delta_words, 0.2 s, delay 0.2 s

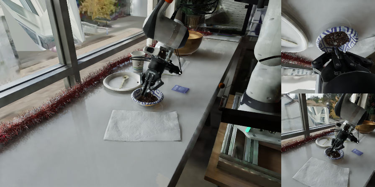R 18 441 734, -41 82 -39, 69 0 -72, 12. Camera 489, 0 51 86, 100 0 0

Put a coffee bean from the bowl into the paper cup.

R left 3 down 20 away 2 tipaway 0 open 1
